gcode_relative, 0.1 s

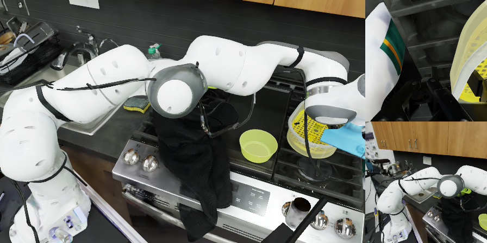R 707 -527 154, 49 3 -87, -6 100 0, 44. Camera -135 -565 816, 56 49 -67, 65 -76 0

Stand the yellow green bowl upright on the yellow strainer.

G91 G1 X-0.4 Y0.1 Z-0.4 A0.0 B0.0 C0.0 S43.9
